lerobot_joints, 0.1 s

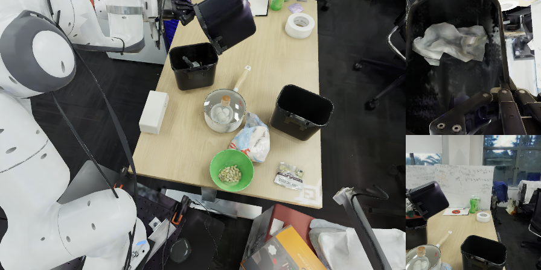R joints 47 35 -34 -96 -75 128 128, 770 64 321, 63 -73 -27, 77 62 12, 4. Camera 74 -262 885, 40 19 -90, 41 -91 -1
{"j1.pos": 46.5, "j2.pos": 34.8, "j3.pos": -33.5, "j4.pos": -96.4, "j5.pos": -75.0, "j6.pos": 128.1, "j7.pos": 127.7, "grip.pos": 4}

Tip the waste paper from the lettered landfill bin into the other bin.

{"j1.pos": 44.4, "j2.pos": 38.5, "j3.pos": -33.0, "j4.pos": -91.7, "j5.pos": -73.4, "j6.pos": 127.9, "j7.pos": 125.0, "grip.pos": 0}
